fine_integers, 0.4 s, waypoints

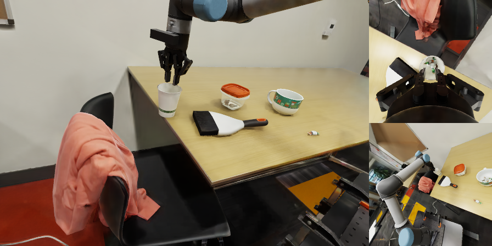R 764 56 147, -1 0 -100, 97 24 -1, 27. Camera 191 536 421, 60 -61 -51, -63 -76 16
76431,5611,14651,-19381,-24682,102,2737

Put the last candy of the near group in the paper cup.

73974,-5916,13972,-20812,-23520,91,2735
